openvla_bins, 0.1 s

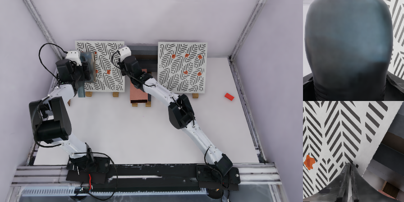R -173 -207 1049, -54 -58 61, 84 -46 29, 0. L -375 -162 997, 0 -58 81, 100 0 0, 65. Camera 928, 0 -52 -86

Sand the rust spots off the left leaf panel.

128 128 127 128 128 128 0 128 128 128 128 128 128 74
